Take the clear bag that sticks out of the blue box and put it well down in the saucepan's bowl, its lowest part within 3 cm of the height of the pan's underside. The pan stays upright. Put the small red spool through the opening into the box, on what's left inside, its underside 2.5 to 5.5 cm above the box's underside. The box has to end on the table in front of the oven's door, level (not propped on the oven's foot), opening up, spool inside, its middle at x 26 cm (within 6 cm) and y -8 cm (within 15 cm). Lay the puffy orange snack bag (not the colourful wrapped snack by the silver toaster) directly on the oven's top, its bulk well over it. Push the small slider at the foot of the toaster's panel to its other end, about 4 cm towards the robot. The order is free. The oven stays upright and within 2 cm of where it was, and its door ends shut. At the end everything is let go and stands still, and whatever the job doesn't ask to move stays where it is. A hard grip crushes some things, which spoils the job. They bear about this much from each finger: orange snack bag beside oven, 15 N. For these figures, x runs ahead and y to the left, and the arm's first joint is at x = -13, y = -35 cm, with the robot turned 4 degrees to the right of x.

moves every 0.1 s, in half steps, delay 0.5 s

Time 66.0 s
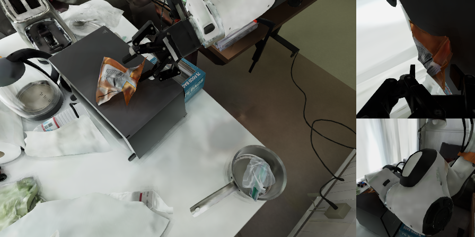C563 R476588329413537466545587479056e522496449

R526482515
R525482519498494504500
R529474523498490506500
R522478520498492506500
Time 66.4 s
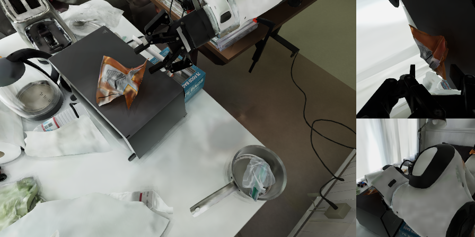C563 R482584332414536465545587480056e524494454

R506492511
R494506498
R497504497
hold
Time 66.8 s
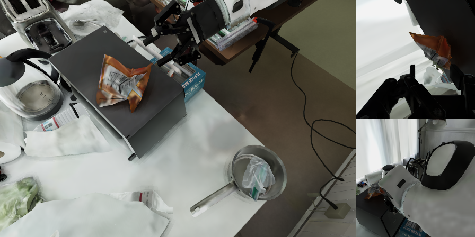C563 R488580335414533460543588481056e527492458

hold
hold
hold
hold
